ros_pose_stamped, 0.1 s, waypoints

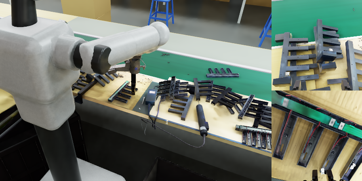R 468 -147 21, 0 0 -100, 95 32 0, 14. L 465 237 194, 81 -11 -58, -14 -99 -1, 70. Camera -500 -600 836, 73 33 -60, 41 -91 0
right_pose: {position: {x: 0.4684, y: -0.1475, z: 0.0215}, orientation: {x: -0.584, y: -0.812, z: 0.002, w: 0.001}}
right_gripper: {position: 0.0145}
left_pose: {position: {x: 0.4647, y: 0.2370, z: 0.1940}, orientation: {x: 0.886, y: -0.065, z: 0.458, w: 0.027}}
left_gripper: {position: 0.0702}

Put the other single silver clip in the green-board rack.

right_pose: {position: {x: 0.4671, y: -0.1457, z: 0.0200}, orientation: {x: -0.582, y: -0.813, z: 0.001, w: 0.001}}
right_gripper: {position: 0.0150}
